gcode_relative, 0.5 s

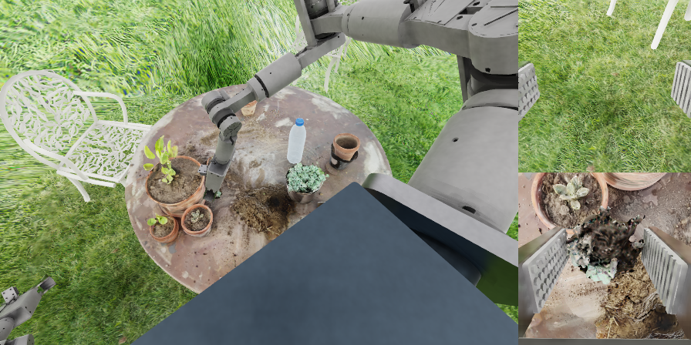R 451 -166 242, 23 14 -96, 61 -79 2, 49. L 601 455 41, 73 2 -68, 2 -100 -1, 81. Base. Head -36 54. Camera 47 -36 921, 45 -35 -82, -59 -81 1

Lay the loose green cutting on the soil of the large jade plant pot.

T1 G91 G1 X23.9 Y5.6 Z0.0 A0.3 B-0.2 C0.4 S48.3
